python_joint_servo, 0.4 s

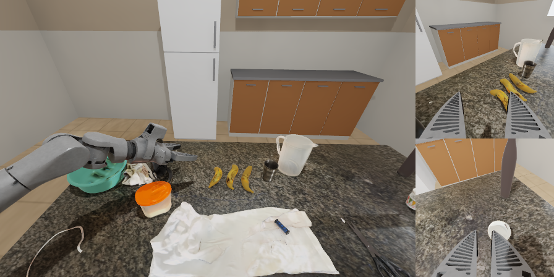R joints -101 -68 47 -71 59 -53 20, 304 -780 138, 67 -19 -72, -37 -93 -10, 30. L joints 61 63 14 -121 -58 39 -13, 447 119 181, 62 -61 -50, -70 -72 0, 99. Base. Camera -115 23 612, 84 1 -54, 1 -100 0
right.servo_j([-1.755, -1.183, 0.822, -1.244, 1.025, -0.919, 0.346])
right.gripper.move(0.030)
left.servo_j([1.073, 1.097, 0.247, -2.103, -1.014, 0.676, -0.229])
left.gripper.move(0.099)
base.move(0.000, 0.000, 0.000)

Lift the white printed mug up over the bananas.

right.servo_j([-1.498, -1.247, 0.541, -1.012, 0.994, -0.846, 0.287])
left.gripper.move(0.100)
